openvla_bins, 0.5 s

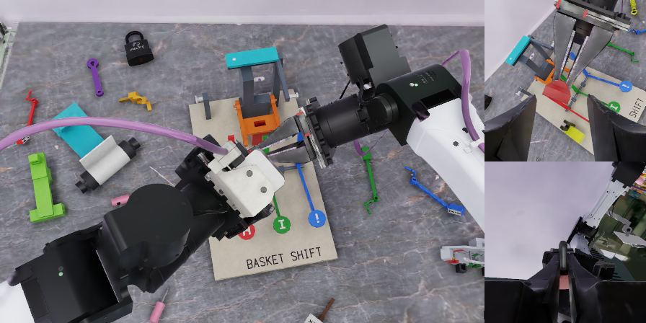R 18 -9 621, -89 32 31, 36 93 7, 7. L 0 7 589, 62 -57 55, 67 75 2, 51. Camera 868, -1 -42 -91

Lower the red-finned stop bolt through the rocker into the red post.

128 128 128 128 128 128 0 128 128 128 129 128 128 150
